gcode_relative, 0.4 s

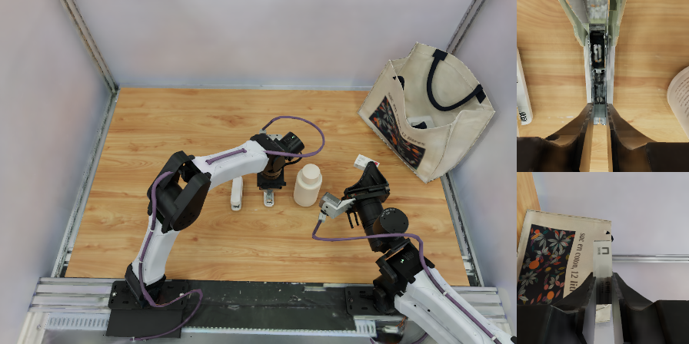R 269 -245 235, 97 22 -1, 1 0 100, 15. L 310 -5 51, 33 2 -94, 3 -100 -1, 12. Camera -174 10 970, 50 2 -86, 2 -100 -1

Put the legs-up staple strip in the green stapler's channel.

T1 G91 G1 X0.0 Y0.0 Z0.0 A0.0 B0.0 C0.0 S11.7
T2 G91 G1 X1.0 Y0.2 Z-6.0 A0.0 B0.0 C0.0 S9.6
